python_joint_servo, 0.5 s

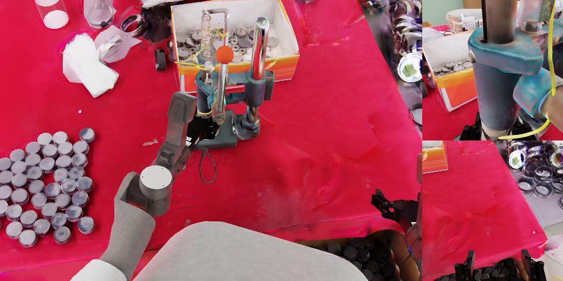R joints -8 14 2 -124 6 62 6, 464 -243 147, 79 9 -61, 13 -99 2, 70. L joints -10 6 13 -78 -7 10 -1, 621 163 86, 95 -20 -24, -21 -98 0, 39. Camera -29 6 994, 53 12 -84, 22 -97 0
right.servo_j([-0.140, 0.238, 0.028, -2.171, 0.102, 1.078, 0.109])
right.gripper.move(0.070)
left.servo_j([-0.170, 0.113, 0.219, -1.356, -0.122, 0.180, -0.023])
left.gripper.move(0.039)

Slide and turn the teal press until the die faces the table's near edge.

left.servo_j([-0.167, 0.137, 0.205, -1.357, -0.135, 0.176, -0.050])
left.gripper.move(0.000)
